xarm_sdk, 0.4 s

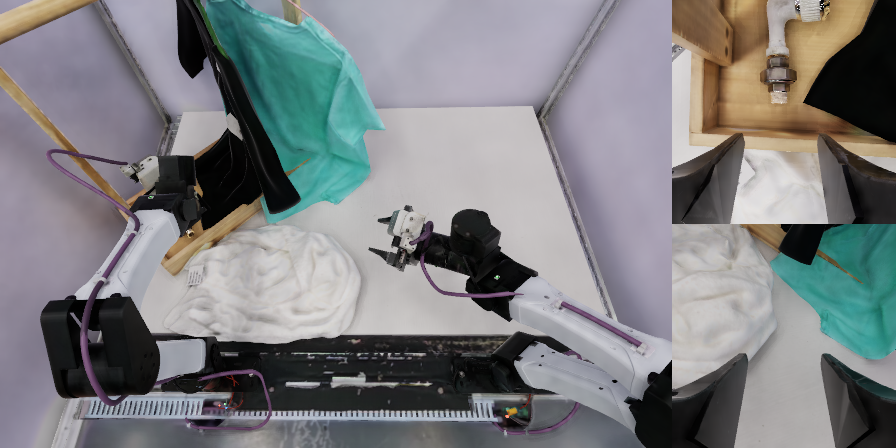R 233 -46 200, 41 89 -21, 88 -33 36, 56. L 313 389 138, 47 53 -70, 74 -67 -1, 55. Camera -110 13 856, 49 3 -87, 1 -100 -3
right.set_servo_cartesian([232.5, -45.9, 199.7, 120.1, -65.8, 127.1])
right.set_gripper_position(557)
left.set_servo_cartesian([312.7, 388.6, 137.6, -179.5, -45.3, 47.6])
left.set_gripper_position(542)

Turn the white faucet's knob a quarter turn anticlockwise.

finish()
